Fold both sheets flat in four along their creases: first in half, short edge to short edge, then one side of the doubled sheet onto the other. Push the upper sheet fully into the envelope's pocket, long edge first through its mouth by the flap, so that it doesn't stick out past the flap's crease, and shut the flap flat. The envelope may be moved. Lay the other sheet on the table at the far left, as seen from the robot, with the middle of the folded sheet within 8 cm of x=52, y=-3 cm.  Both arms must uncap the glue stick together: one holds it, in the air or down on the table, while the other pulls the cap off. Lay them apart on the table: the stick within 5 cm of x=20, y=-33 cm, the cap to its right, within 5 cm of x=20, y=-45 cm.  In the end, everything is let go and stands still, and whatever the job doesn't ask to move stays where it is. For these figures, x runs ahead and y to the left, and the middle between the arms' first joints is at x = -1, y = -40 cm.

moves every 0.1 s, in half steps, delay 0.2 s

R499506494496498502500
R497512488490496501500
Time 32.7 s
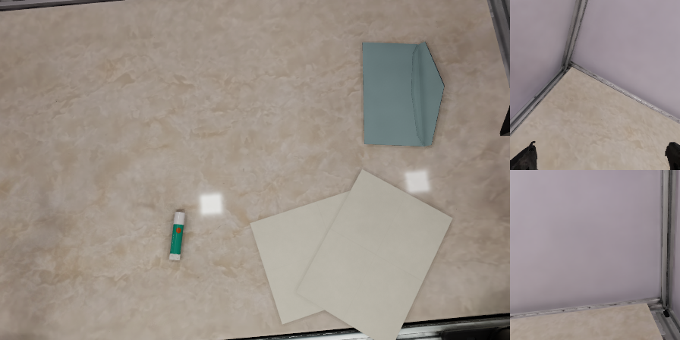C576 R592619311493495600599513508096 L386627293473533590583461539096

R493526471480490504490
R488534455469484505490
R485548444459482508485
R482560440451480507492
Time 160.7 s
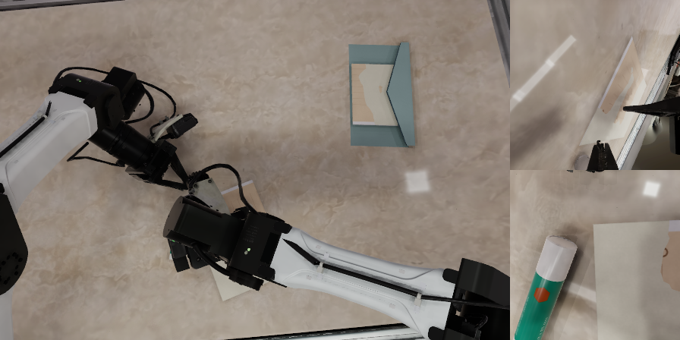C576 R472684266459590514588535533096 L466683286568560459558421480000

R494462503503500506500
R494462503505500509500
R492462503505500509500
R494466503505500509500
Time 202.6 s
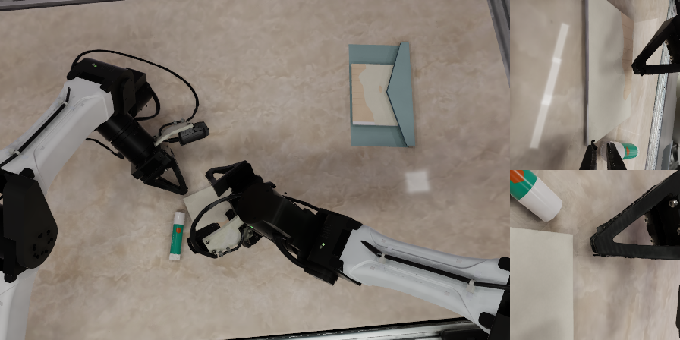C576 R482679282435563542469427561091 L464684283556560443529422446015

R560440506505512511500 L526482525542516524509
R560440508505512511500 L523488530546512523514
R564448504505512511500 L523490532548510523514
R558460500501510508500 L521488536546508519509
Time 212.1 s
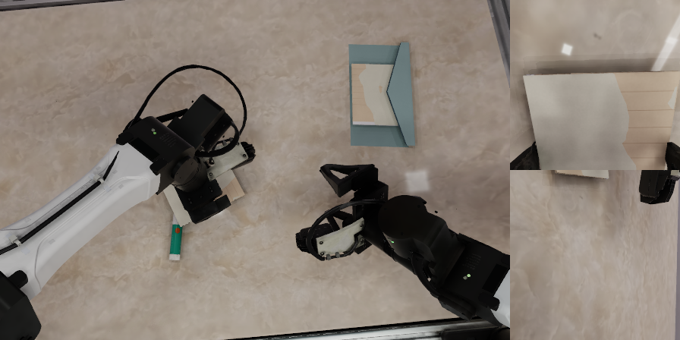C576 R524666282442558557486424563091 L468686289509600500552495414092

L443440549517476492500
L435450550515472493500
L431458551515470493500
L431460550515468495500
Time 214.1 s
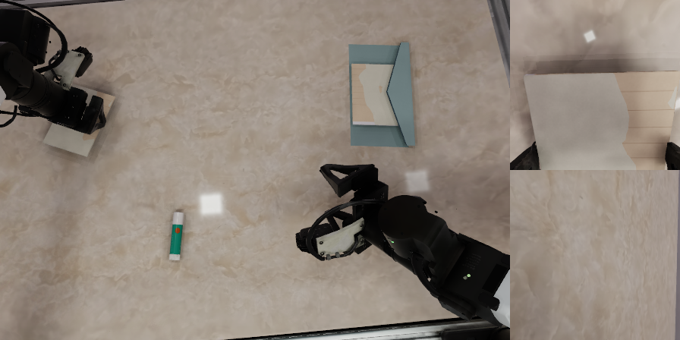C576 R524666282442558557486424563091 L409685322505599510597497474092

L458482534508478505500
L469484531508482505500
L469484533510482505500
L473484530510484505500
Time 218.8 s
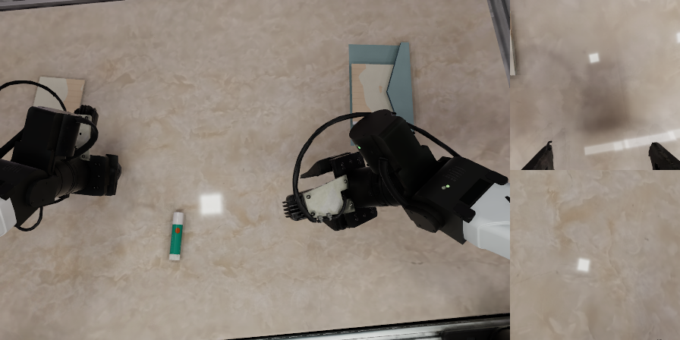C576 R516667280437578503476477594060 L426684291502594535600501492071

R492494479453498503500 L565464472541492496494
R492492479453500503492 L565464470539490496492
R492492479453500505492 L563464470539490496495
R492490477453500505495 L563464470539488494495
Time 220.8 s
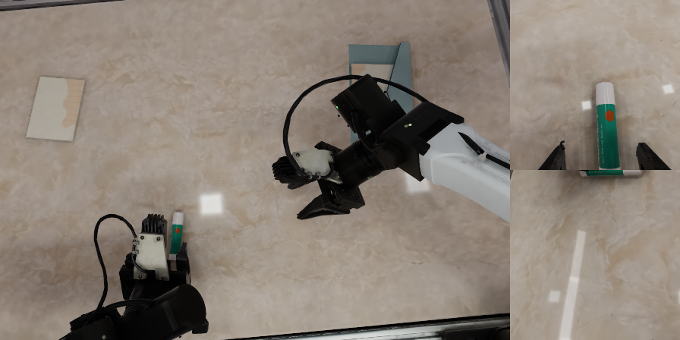C576 R511668277432564465478529593052 L459683259503571571600501495053

R501484492484500502500 L507482509510494501500
R501486492486500503500 L505480513510496501500
R501486492486500501500 L505482513508496501500
R501488492488500501500 L505482511508496501500
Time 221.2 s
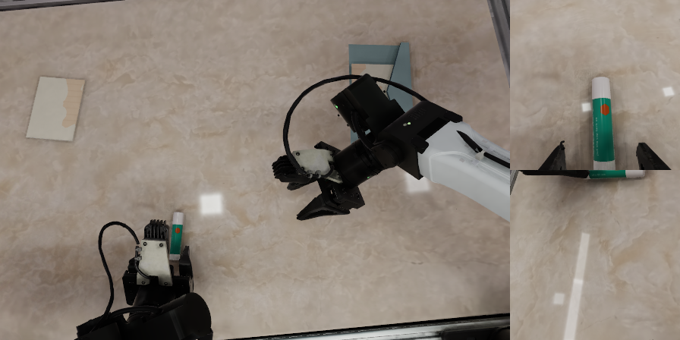C576 R511667276431562463478531593052 L459683258503570572600501496053

R501492492492500501500 L505482511508496501500
R503496494 L507482511508498501500
L507486509
L508490505
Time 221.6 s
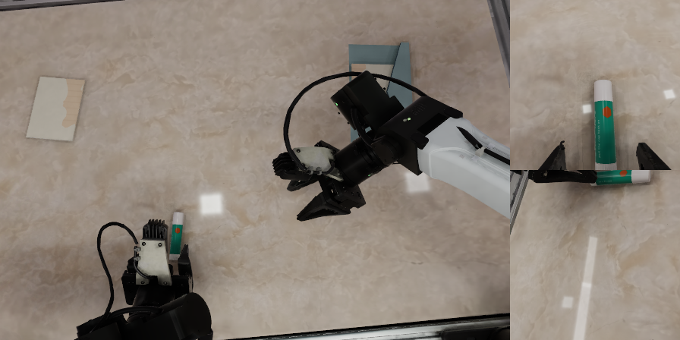C576 R511666276431560460478535591052 L459682259502568573600501497053

L504496502
hold
hold
hold
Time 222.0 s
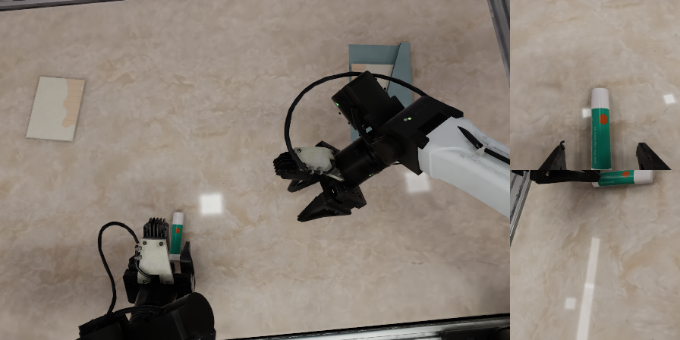C576 R511666275430559460478536591052 L460681260501567575600501498053

L502508500
L504514502
L506524505
L509528507
L513526509
L511516507
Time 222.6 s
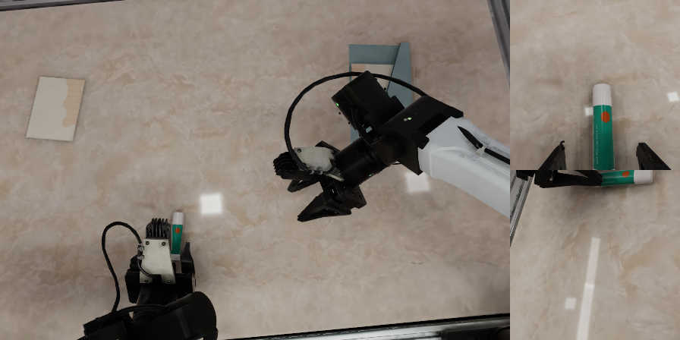C576 R511666275430559460478536591052 L460684260500568574600503497053

L507512507
L506512505
L502518504
L500522500
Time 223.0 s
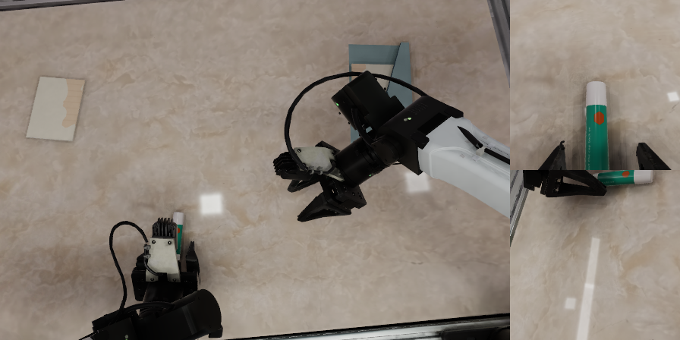C576 R511666275430559460478536591052 L462686260501567574600502497053

L496522500
L494522497
L492518497
L490516497
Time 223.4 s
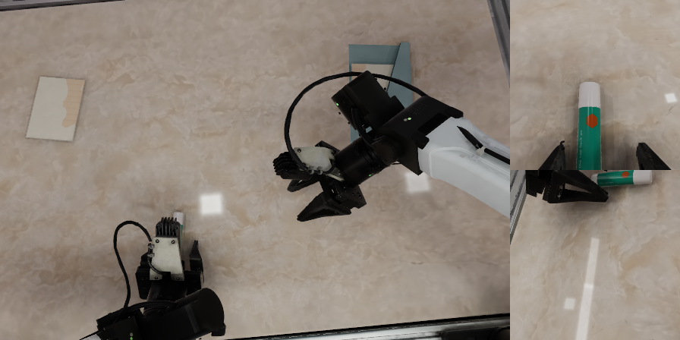C576 R511666276430559460478536591052 L463688261501567575600501497053

L488512497498500500492
L488510497498500500492
L488512495498500502483
L488512495498502502483
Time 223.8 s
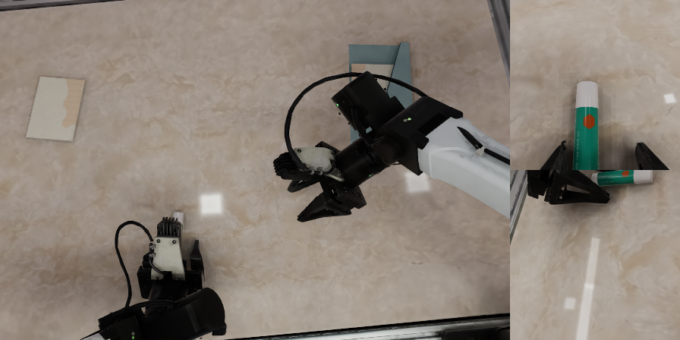C576 R511666275430559460478536591052 L463688261502567575600501497046

L490510495498502500483
L492508497498500500483
L500502500500500498483
L502500500498500498486
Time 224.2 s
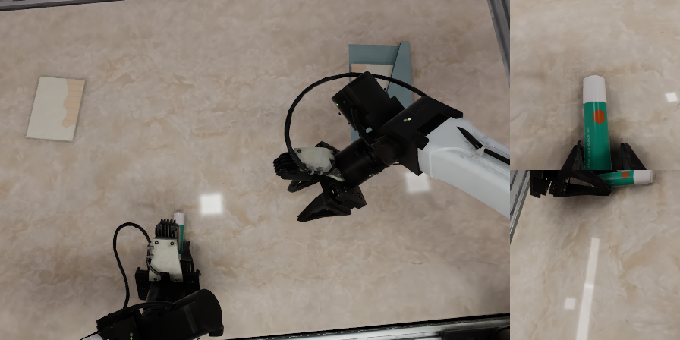C576 R511666275430559460478536591052 L461690260501567574600502497022

L502500500498500498488
L502500500498500498493
L502500500500500500493
L502500500500500500493
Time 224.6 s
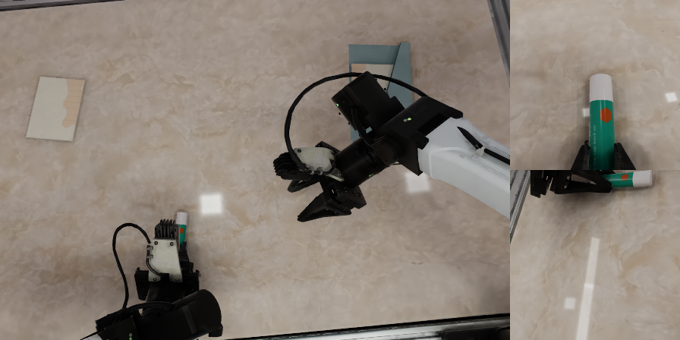C576 R511666275430560460478536591052 L462690260501567574600502497018

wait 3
L502492500
L502484502
L504466502498502500490
L508450503498506502490
L517442508493516505490
L531440513491526505490
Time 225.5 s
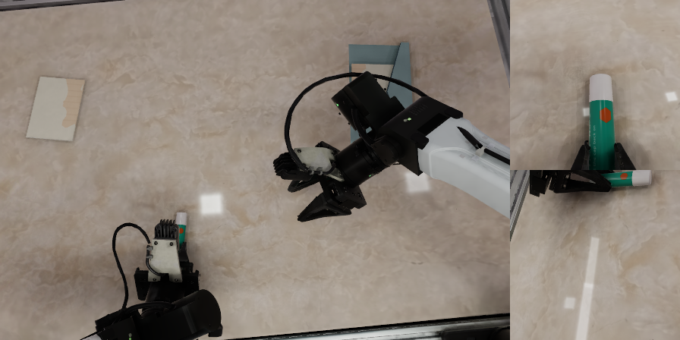C576 R511666276431560460478536591052 L461689260501568573600502496017

L537452514487538509490
L539464510485546513490
L543470508485554513490
L552468507487558511490
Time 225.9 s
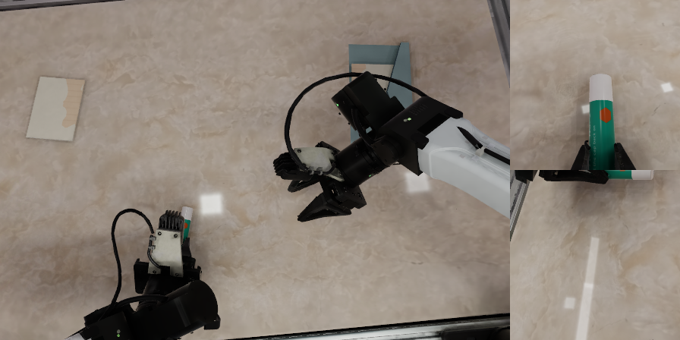C576 R511666276431560460478536591052 L464683262508572569599504484017

L554466507491560507490
L558462508495562506490
L557460510500562502490
L561454512502562498490
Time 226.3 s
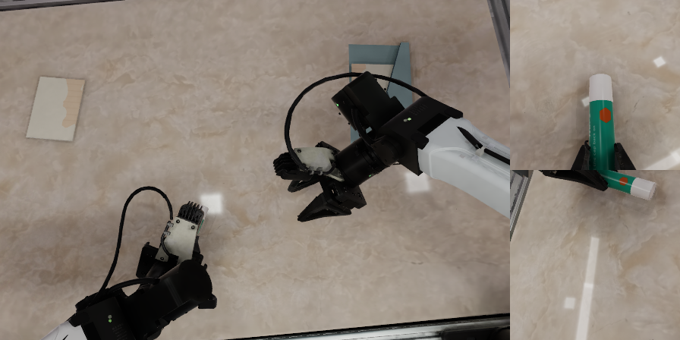C576 R511666276431560460478536591052 L469682263519578560591509460017

L565450514507562495490
L569446517511564491490
L571444517515564489490
L571446517517564488490
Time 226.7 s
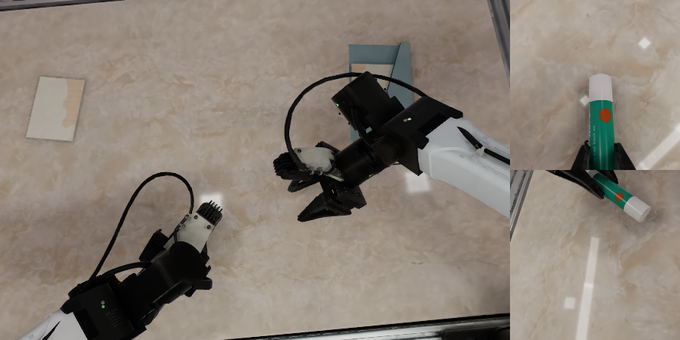C576 R511666276431560460478536591052 L473681264531580551577510437017

L570446519521562486490
L570446519523562486490
L568450519526562484490
L569452517526560484490
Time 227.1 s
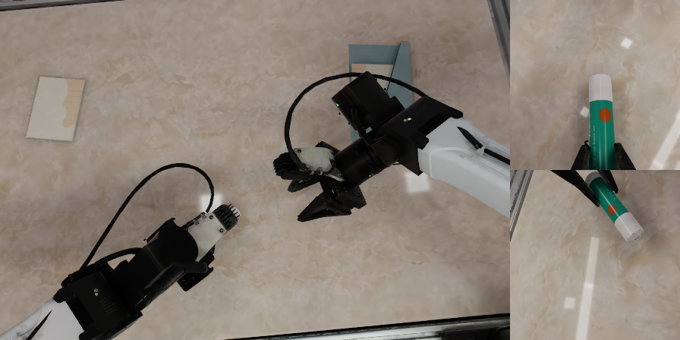C576 R511666276431560460478536591052 L478678265545577545558513420018

L567454517528558485490
L565452516530556485490
R494502497 L559452514528548485490
R490504497 L551454513524538484490
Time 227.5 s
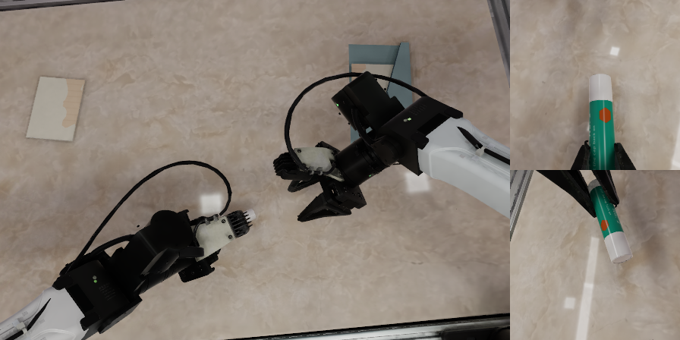C576 R511666276431560460478536591052 L483677267556573538537519409018

R479506492 L541458510517526486490
R471510491 L535460509514518485490
R461514484 L531464511509512487490
R459518484 L527466511507508487490
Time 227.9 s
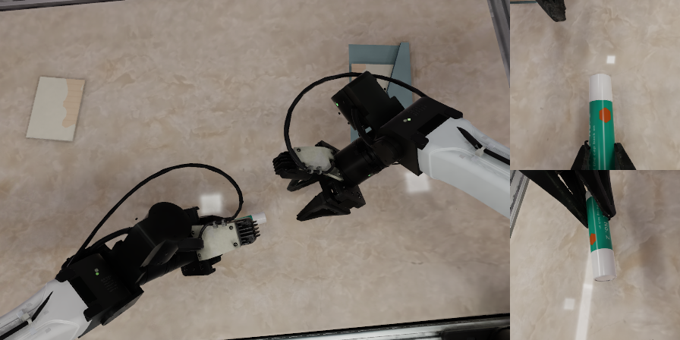C576 R510666276430560461479535591052 L486675267562570535525524406018

R465518489 L527466513507506489490
R471520493 L525468512507506489490
R474524495 L523470510507504489490
R475526493 L516480506503504492490
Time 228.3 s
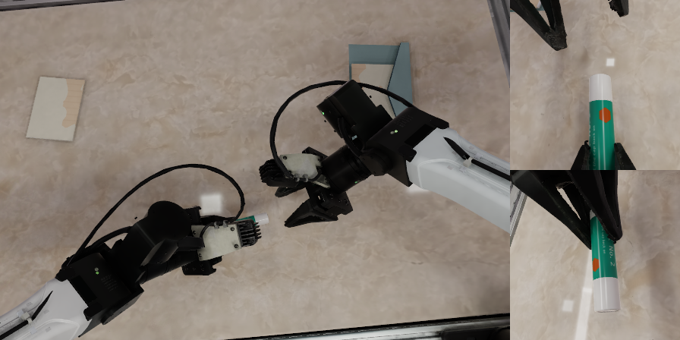C576 R505666273430559461478534591052 L488673268565568534524525406018

R475528491 L506492503
R481530492496500496500
R482532494496500496500
R482534494494500495500 L496506498
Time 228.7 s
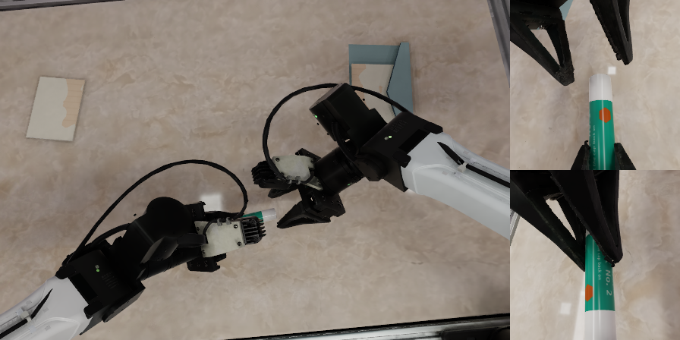C576 R502666273429559461478533592052 L490670269568564535523526406018

R486534495494500495500 L496506498
R488534495495500493500 L496506498
R490534495497500494500 L496506498
R492532495497500494500 L496506498
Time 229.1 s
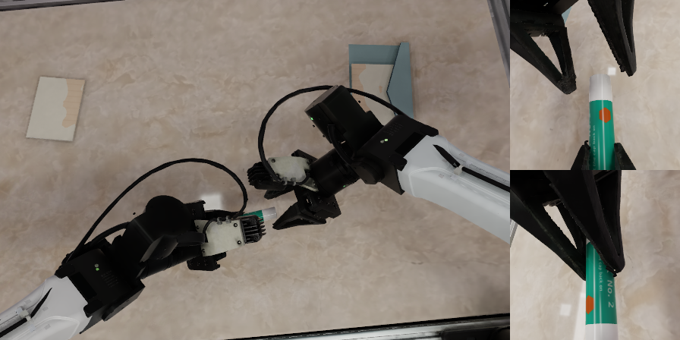C576 R501666272429559462478534592052 L490670269568564534523526406018

R492532495496498496500 L498506498
R494532495496498496500 L498506498
R494528495 L498504498
R496518498 L498504498
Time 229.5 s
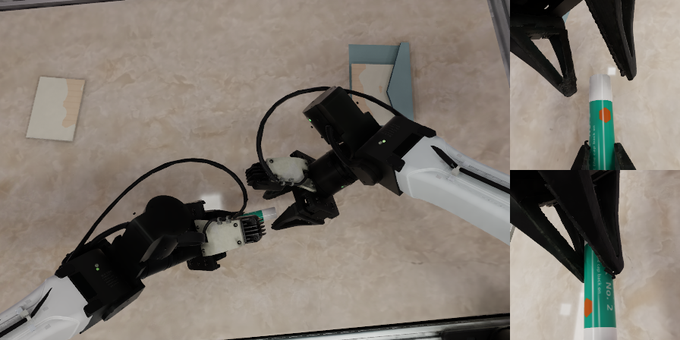C576 R501668272430560461479534592052 L490670269568565534523526406018

R498506500 L498502498
L498502498
hold
hold
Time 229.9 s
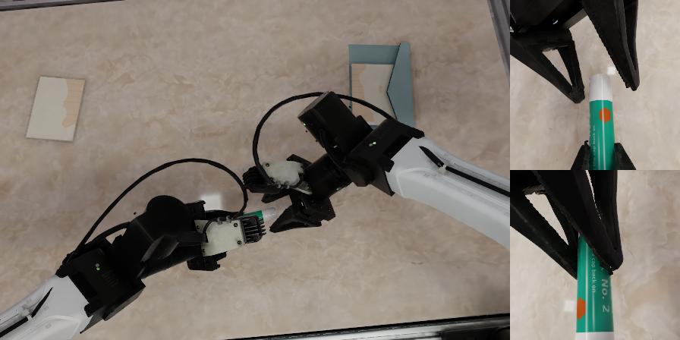C576 R500670272431560460479536591052 L490671269568565534523525406018

hold
R500498500500500500492
R500498500500500500492
R500498500500500500483
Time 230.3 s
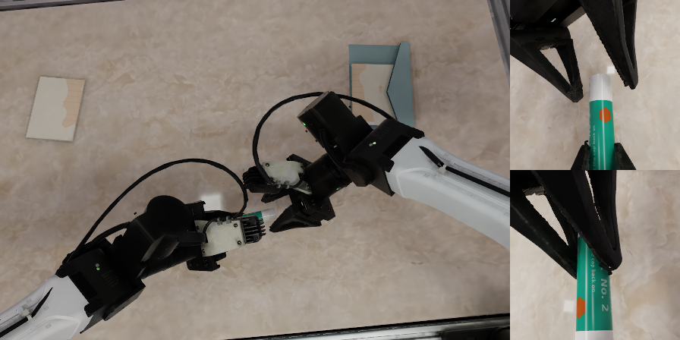C576 R500670272431560460479535591050 L490671269568565534523525406018

R500498500500500500483
R500498500500500500483
R500498500500500500483
R500498500500500500483
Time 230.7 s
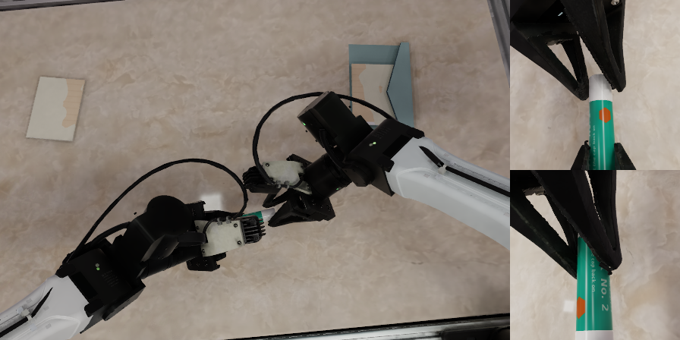C576 R500670272431560460479535591027 L490671269568565534523525406018

R500498500500500500486
R500498500500500500488
R500498500500500500492
R500498500500500500492
